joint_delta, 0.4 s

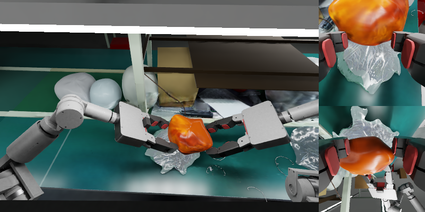R joints 137 -80 92 82 58 -114 -56, 519 -240 137, 10 70 -70, -99 16 3, 106. L joints -117 -85 138 -102 -44 70 19, 541 -48 135, 15 -74 -66, -98 -20 0, 106. Torso joints 574. Base. Head 0 46. Camera 137 1 774, 69 0 -72, 1 -100 0

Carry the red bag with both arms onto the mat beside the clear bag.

R497407430518446549556500 L539621411426405513562500 B500500500 E500499
